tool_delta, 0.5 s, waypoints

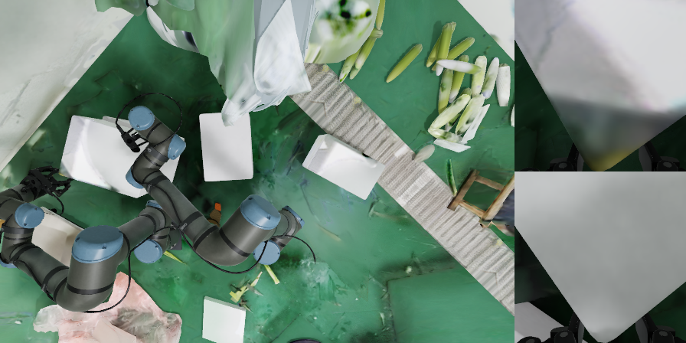R -442 1142 19, -26 94 -21, -59 2 81, 48. L -821 1144 -126, 28 91 31, 64 6 -76, 51. Camera 1565, 0 99 -10, 100 0 0

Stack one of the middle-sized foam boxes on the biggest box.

R502502504500501499491 L499500506500501500492
